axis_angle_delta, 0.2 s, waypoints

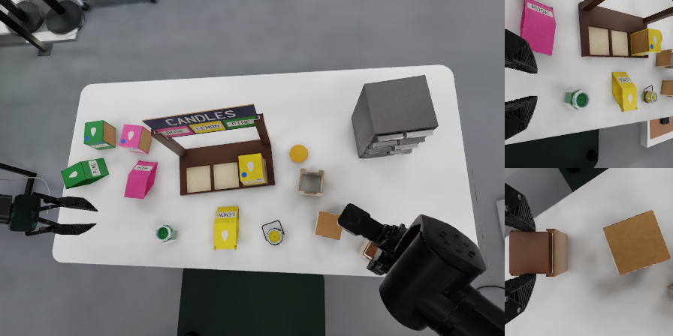R 299 -392 71, -1 -1 -100, 86 -51 0, 51. L 348 317 157, 2 -64 -77, -100 -4 0, 30. Camera 305 -201 861, 24 16 -96, 4 -99 -15

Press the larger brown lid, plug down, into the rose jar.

right position: 0.0 0.0 -0.7; rotation: 0.80 0.11 0.58 0.1; gripper: 1.0
left position: 0.0 0.0 0.0; rotation: 0.17 0.98 -0.02 0.1; gripper: 3.0
